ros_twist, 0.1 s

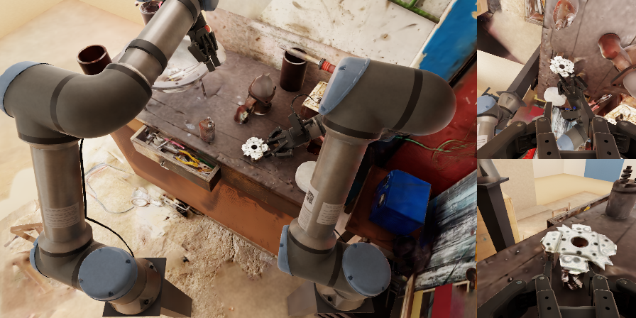R 467 -110 22, -22 89 -41, 97 25 1, 39. L 606 66 315, -41 -41 -81, 89 -36 -27, 36. Camera -132 -8 929, 53 0 -85, -1 -100 -1

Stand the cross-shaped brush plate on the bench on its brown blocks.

right_twist: {linear: {x: 0.021, y: -0.088, z: 0.039}, angular: {x: 0.00, y: 0.00, z: 0.00}}
right_gripper: {position: 0.039}
left_twist: {linear: {x: 0.000, y: 0.000, z: 0.000}, angular: {x: 0.00, y: 0.00, z: 0.00}}
left_gripper: {position: 0.036}
